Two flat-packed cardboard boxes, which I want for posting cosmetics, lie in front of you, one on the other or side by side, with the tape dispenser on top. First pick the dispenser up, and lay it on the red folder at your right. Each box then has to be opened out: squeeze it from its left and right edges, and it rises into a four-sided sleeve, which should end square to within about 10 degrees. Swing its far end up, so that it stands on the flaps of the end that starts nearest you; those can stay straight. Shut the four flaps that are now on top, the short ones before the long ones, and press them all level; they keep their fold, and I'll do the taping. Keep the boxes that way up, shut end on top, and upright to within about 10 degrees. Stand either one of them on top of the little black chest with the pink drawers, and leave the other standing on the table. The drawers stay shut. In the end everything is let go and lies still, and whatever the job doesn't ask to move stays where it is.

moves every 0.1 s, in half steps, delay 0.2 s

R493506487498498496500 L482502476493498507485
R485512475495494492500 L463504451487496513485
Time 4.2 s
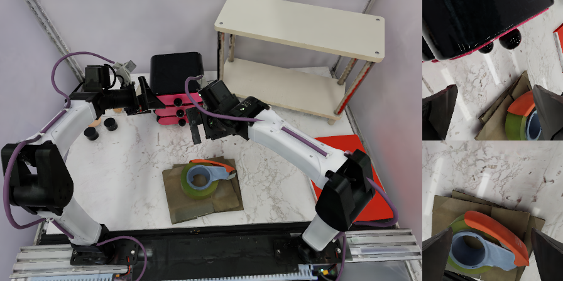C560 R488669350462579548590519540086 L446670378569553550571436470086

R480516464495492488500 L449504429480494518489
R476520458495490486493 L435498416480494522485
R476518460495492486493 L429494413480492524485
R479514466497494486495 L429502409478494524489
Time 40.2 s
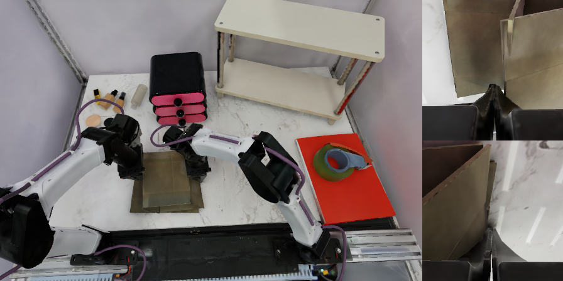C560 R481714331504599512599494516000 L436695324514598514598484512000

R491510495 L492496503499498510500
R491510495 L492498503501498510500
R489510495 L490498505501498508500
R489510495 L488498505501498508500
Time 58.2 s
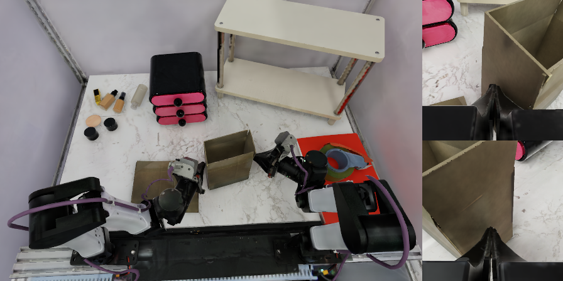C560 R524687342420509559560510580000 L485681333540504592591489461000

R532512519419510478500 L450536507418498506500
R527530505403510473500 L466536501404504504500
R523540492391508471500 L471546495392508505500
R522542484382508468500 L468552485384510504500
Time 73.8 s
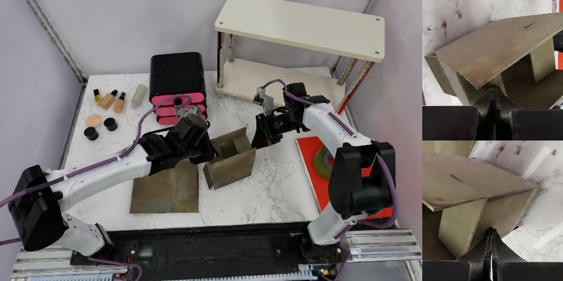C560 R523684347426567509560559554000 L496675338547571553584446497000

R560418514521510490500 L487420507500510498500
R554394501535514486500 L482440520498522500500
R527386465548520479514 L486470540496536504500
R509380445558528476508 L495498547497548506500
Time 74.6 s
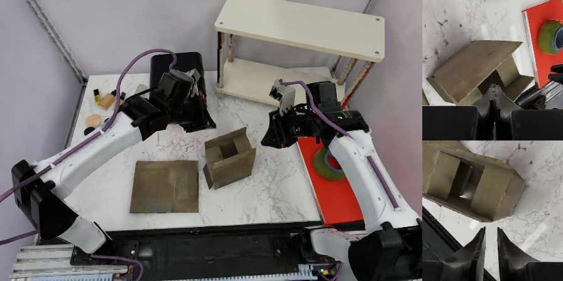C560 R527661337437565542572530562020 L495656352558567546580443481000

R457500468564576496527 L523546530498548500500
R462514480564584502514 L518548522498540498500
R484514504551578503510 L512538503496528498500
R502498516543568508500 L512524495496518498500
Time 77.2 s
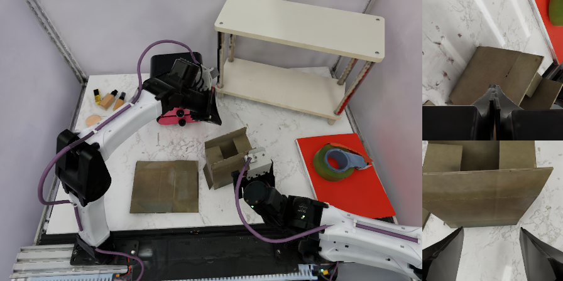C560 R515679322471540587595498532061 L499668361569568523570443457000

R462496542505490506500 L517516466498494500500
R464492542505490506500 L516508456498494500500
R467482527505488506500 L515494452500494498500
R468474517505488508500 L513484448500494498500
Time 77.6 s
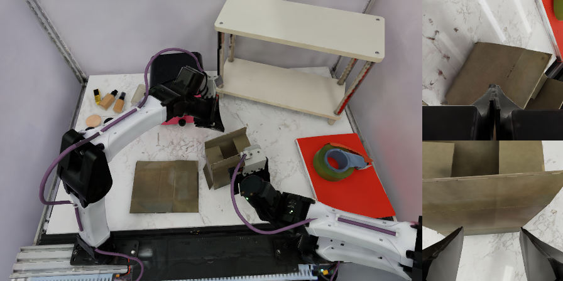C560 R514684327473540587595498531061 L502674357568570519570443457000

R473470509505488508500 L511482453502494498500
R475468509507490509500 L511490449498496498500
R479470508507492507500 L509508447494496501500
R479470506507492507500 L508522443492496503500
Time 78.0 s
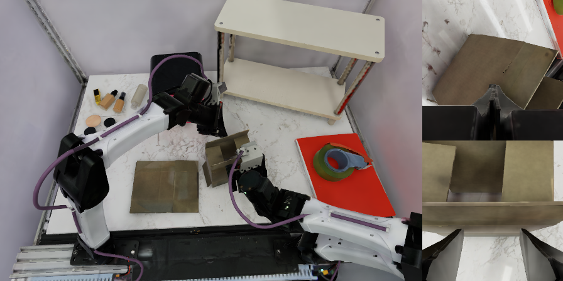C560 R512685329471541587594498533061 L504674352568570521571444457000

R480472506505492508500 L506536443490498505500
R480476504505492508500 L502550440489498507500
R480478504505492506500 L498556440485500510500
R482478502505492506500 L496562438483500510500
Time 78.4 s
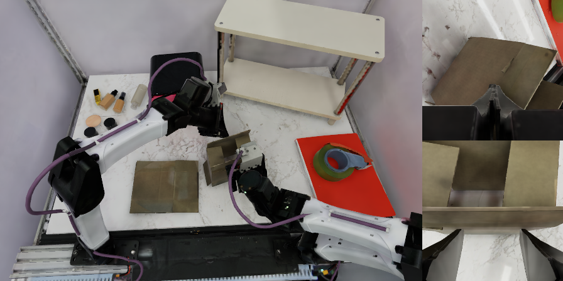C560 R512685329471541586594498533061 L505673352568568528572446456000

R482478502505492506500 L494554438481502510500
R482478502505492506500 L490552437479502512500
R482478502505492506500 L490538439479504512500
R482478502505494506500 L492520440479506510500
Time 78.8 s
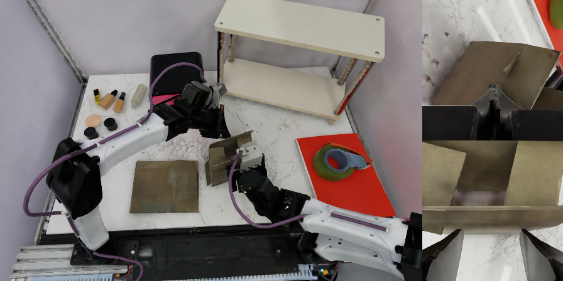C560 R512685329470541586594498533061 L506675353569565532571446456000

R484478498505494506500 L496488444480506506500
R487478495505496508500 L499458450484506504500
R490478497505496508500 L501458452484506502500
R500474480505500508500 L496454476488506499500
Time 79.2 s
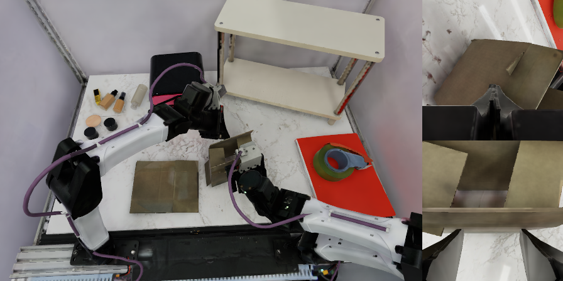C560 R512685329469541586594497535062 L505675352567567531573446457000

R508472459503500506500 L486456503490504497500
R513462452 L475474533492504497500
R524462459 L468502561
R530476475495508492500 L464528562494498503500
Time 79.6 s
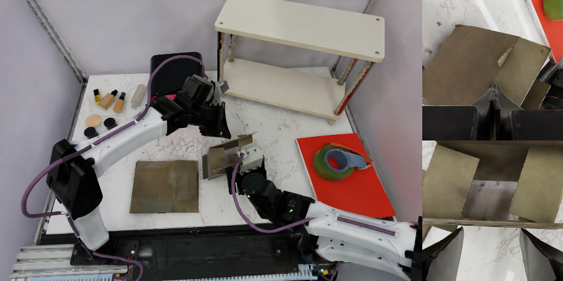C560 R510680326464537586592501539062 L506667350569568526571444457000

R529486487495510488500 L469552547494500505500
R525494491493508487500 L481550528
R521494494495506486500 L488542521
R518494494495506488500 L492542517
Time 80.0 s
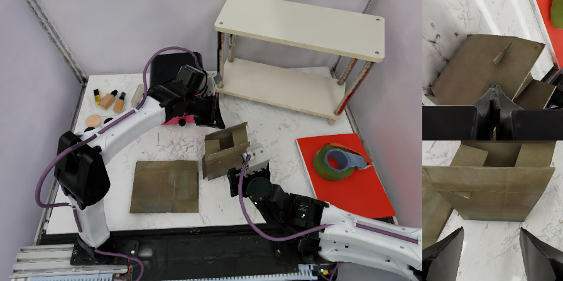C560 R511673323463535586592503538062 L502671359568569525572444459000

R518502496495506490500 L493544511
R516508496495506490500 L494544505
R516510498495506490500 L496538502
R514508499495506492500 L498532502
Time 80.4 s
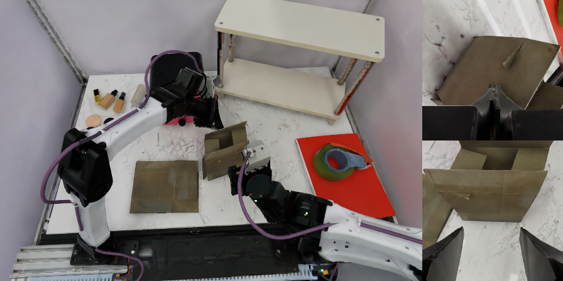C560 R511670323464536586592502538062 L501676360568569524571444458000

R514508499495504492500 L498532502
R512508499495504492500 L498532502
R512508499495504492500 L498532500
R512508499495504492500 L498528500
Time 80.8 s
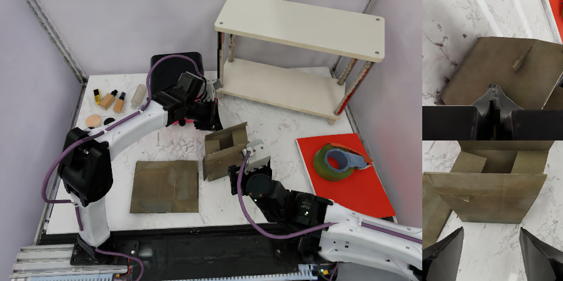C560 R511669323464536586592502538062 L501679360569569524571444458000

R512510499495504492500 L498522500
R512514497495504492500 L498516502
R512516497495504492500 L498514500
R512516497495504492500 L498514500
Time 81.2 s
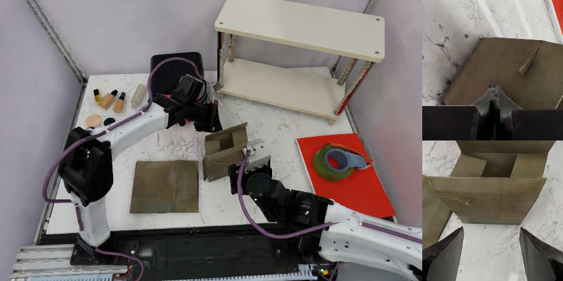C560 R511668323464536586593502538062 L501681360569568524571444458000

R512514499497504492500 L496514498
R510508499497504494500 L498508500
R506502499
hold
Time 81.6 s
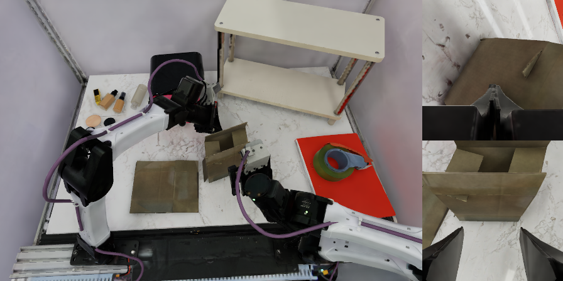C560 R512670322465538586593500537062 L501683360569569524571444458000

hold
hold
hold
hold
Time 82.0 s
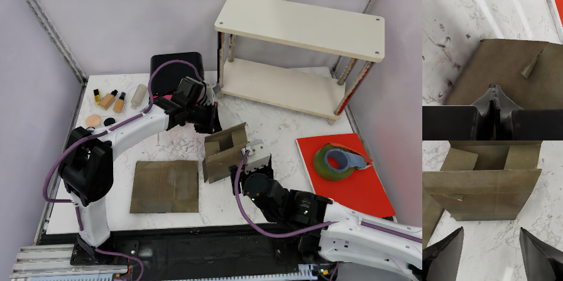C560 R513670323468539586593499536062 L501683360569568524571444457000

hold
R533502531480506506496 L453492495509494507514
R566504560459514510500 L411486491519488512507
R593508583441520514492 L372476485528484517508
R588514576431512517494 L360446492542482518500
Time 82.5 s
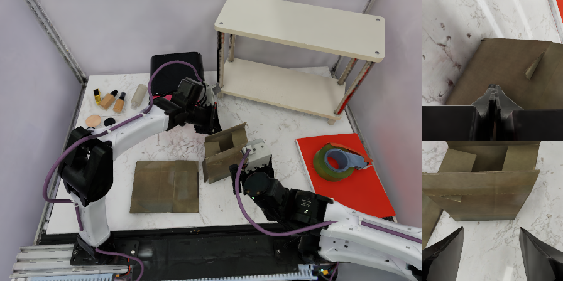C560 R516670325471541586595501532060 L499685359568570524572444458005

R553534563424500520491 L388434483550484517506
R532552559420494520495 L410450465550484521505
R508556563420494524492 L443476433547484523508
R497552567422498526495 L465490413545482526505
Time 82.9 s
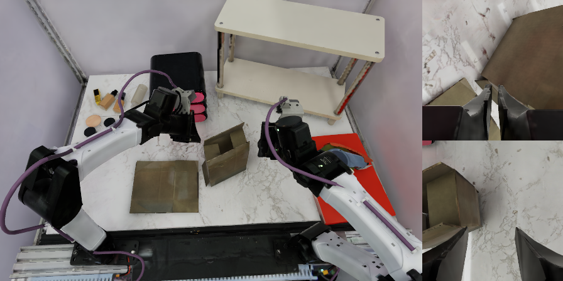C560 R535668344487563577599515505050 L479682353559571538580456459010

R480542564427502529492 L492494404545482524508
R472540561429510529495 L504490415544478522505
R450544539426516527491 L518490442546470520508
R436546520422520528494 L528494461544464518505
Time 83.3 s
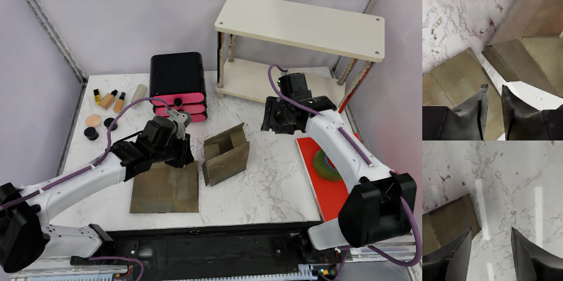C560 R537676361484585550597522492041 L476683335551570551584474452018

R424542502422522526492 L536498476544462516508
R421538490422524526495 L537502486542460516505
R426528465434518521500 L527500507535464513500
R434518446445514517500 L520488524531468507500
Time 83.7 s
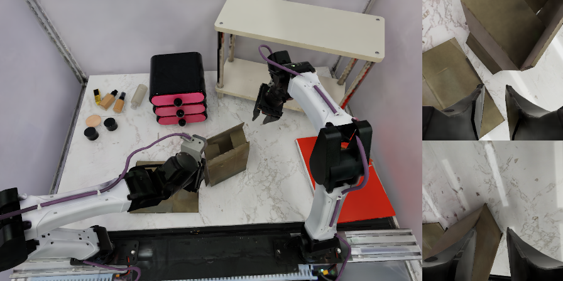C560 R531683374480595524593526474032 L484685323542564565587491452026

R453506428461508514500 L517464547526472495500
R463494429473504513500 L521454550521480490500
R468494439483504510500 L522458544515486490500
R472492438485502510500 L520464540513490493500
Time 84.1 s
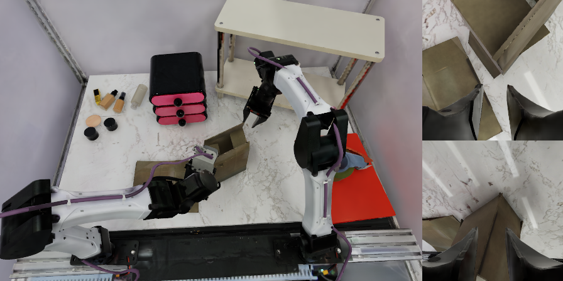C560 R523687372477597506589524462030 L487689323531560574592503460028

R470480445491502511500 L519468534512492495500
R469472455497504512500 L519470528512496495500
R476472456499506512500 L518470520510498497500
R480476456499506510500 L518470514510500497500
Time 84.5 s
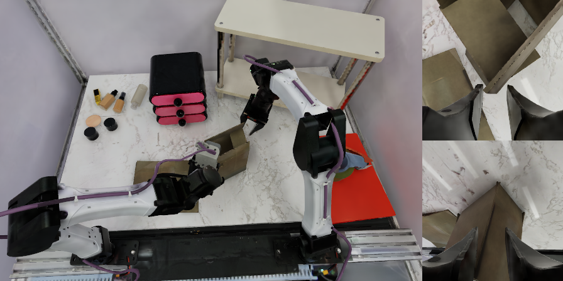C560 R521690366477597500589521458030 L490688326531558575592501462028

R487480455499506510500 L515470509508504497500
R492482457499508510500 L512472503508506497500
R495482454499508510500 L510474497508508497500
R498482456499508510500 L509476493508508497500
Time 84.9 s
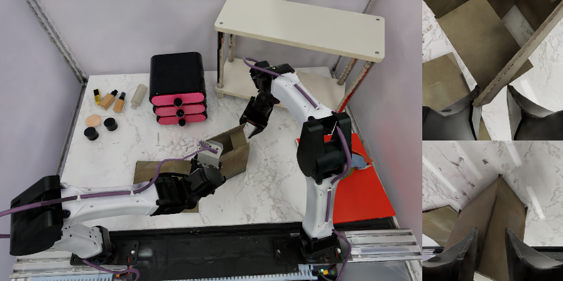C560 R520689362477597501587521455030 L491687327532557576592501460028

R496482462497506508500 L507476493508506497500
R495484468497504508500 L506476495508504495500
R493488475495502509500 L504476500508502495500
R493490475495500509500 L504476500508502495500
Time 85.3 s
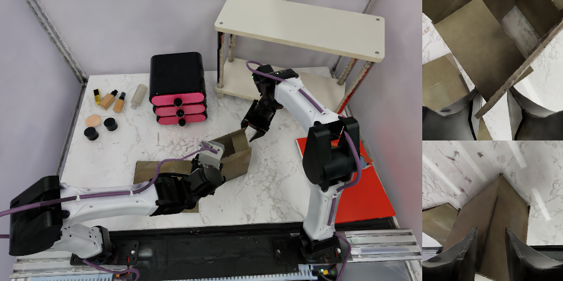C560 R521688359476597504585523452030 L492687326534557575591502458029

R493488475495500507500 L504476500506500495500
R493488473495498507500 L502476500506500495500
R494488477495498507500 L500480500506500497500
R494490482497498506500 L500484500
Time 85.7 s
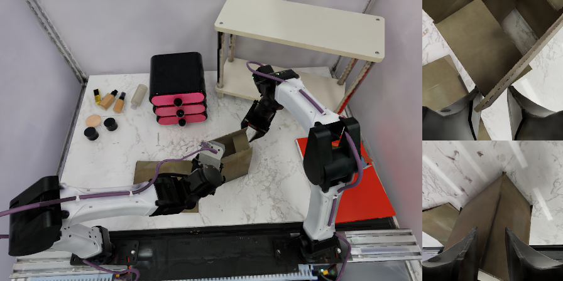C560 R521688358476597504584523451030 L492687326535556575590501457029

R495496488 L498492502
R499500490 L496500502
R499502494 L496500504
R500502496 L496500504
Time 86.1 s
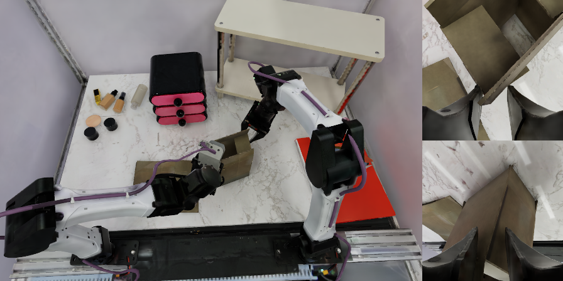C560 R520686356473596503584525451030 L493684326537554575590500456029

R500502496 L496500504
L496502502
L498502502
hold
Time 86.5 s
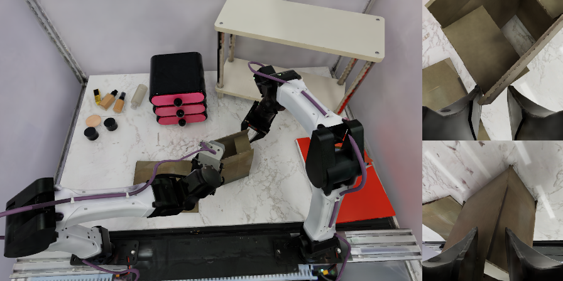C560 R520686356473596503583525451030 L493684326536554576590501456029

hold
R498502496 L502502502
R498502496 L502502504
R497502494 L505502506
R495502492 L505502508
R495502492 L505502508
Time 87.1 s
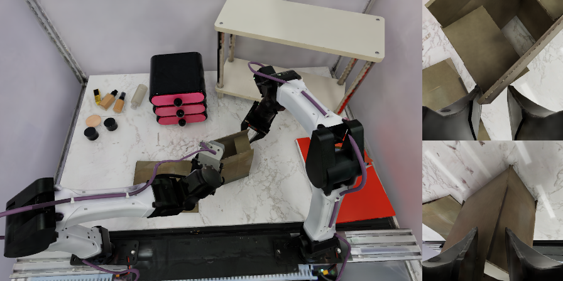C560 R520686356472596503583526451030 L492684326536554576590501456029

R495502492 L505502508
R495502494 L505502508
R495502494 L505500506
R495502494 L507500505
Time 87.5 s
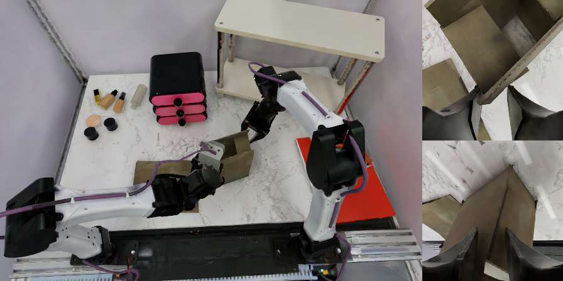C560 R520686356472596504583526451030 L492684326536554576590502456029

R495502494 L507500505
R495502494 L507500505
R495502494 L504498504
R495502494 L504496502
R497502494 L504496502
R498502496 L504496502
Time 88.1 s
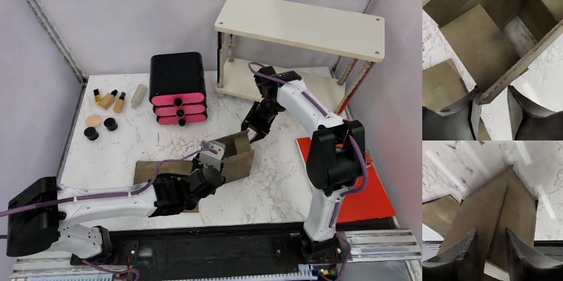C560 R520686356472596504583526451030 L492685327535554576590503457029

R498502496 L506496499
R498502496 L506496499
L506496497
L506496497
L506496497
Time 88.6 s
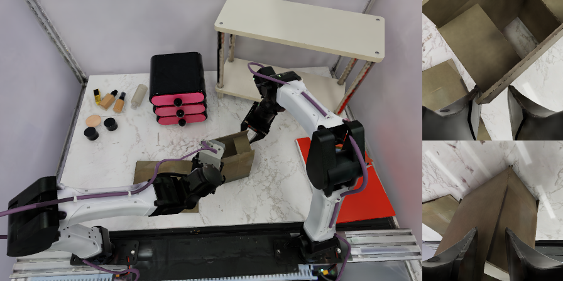C560 R519686355472596504583526451030 L492685327535554576590502457030

L506496497
L506496497
L504498498
R502500502
R505498508
